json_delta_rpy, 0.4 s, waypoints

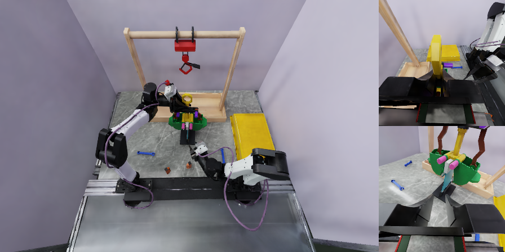R 186 -24 162, 88 48 -1, 48 -87 13, 34. L 333 2 327, -5 -100 0, -100 5 -3, 18. Camera -184 0 968, 53 -1 -85, -1 -100 0

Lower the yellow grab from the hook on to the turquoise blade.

{"right": {"position": {"x": 0.0, "y": 0.0, "z": -0.9}, "rotation": {"roll": 0.3, "pitch": 0.3, "yaw": 0.2}}, "left": {"position": {"x": 3.8, "y": -1.8, "z": -23.8}, "rotation": {"roll": 0.5, "pitch": 1.9, "yaw": 0.1}, "grip": 0.00}}
